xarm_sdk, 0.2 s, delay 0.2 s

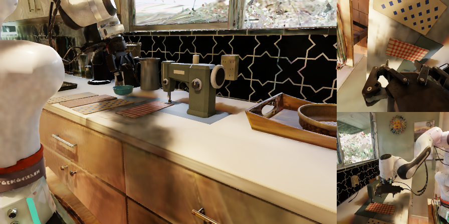R 456 250 135, 14 -27 -95, 91 42 1, 89. Camera -74 -563 293, 65 70 -29, 73 -68 0
arm.set_servo_cartesian([456.0, 250.4, 135.0, 179.2, 17.6, 114.9])
arm.set_gripper_position(850)

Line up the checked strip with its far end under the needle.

arm.set_servo_cartesian([456.8, 250.4, 132.6, 179.3, 17.6, 114.9])
